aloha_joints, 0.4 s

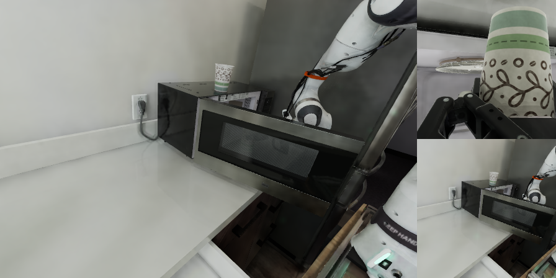R joints -7 21 -16 -136 113 122 -153, 583 -80 112, 76 48 -43, -53 85 1, 75. Camera 61 602 449, 70 -58 -42, -59 -80 12
[-0.118, 0.360, -0.282, -2.370, 1.981, 2.127, -2.666, 0.85]

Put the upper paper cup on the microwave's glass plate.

[-0.096, 0.138, -0.293, -2.460, 1.869, 2.240, -2.546, 0.85]
